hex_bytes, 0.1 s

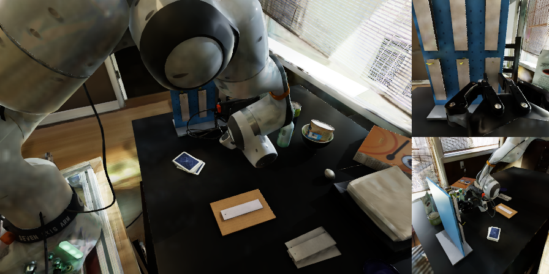R 59 471 768, -29 0 96, 96 -1 29, 30. Camera 626, -2 65 76, 100 2 0

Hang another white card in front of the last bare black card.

8008008007FA8017F5FF1
